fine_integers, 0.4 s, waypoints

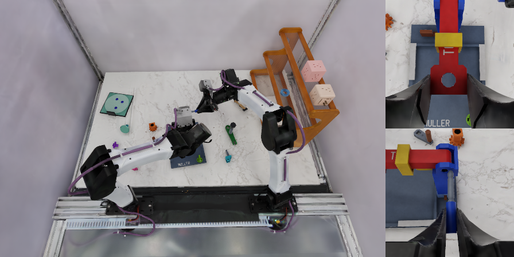R 398 3 150, -13 92 -36, 99 14 1, 12. L 277 68 146, 83 12 -55, 16 -99 3, 41. Camera -167 28 953, 50 0 -87, -1 -100 -1
39758,252,14994,-13483,-15685,-9360,1164,27690,6780,14638,-27094,-2427,-14620,4096

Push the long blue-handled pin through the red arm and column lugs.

39049,744,14639,-13473,-15584,-9096,0,27708,6780,14657,-27090,-2432,-14627,0
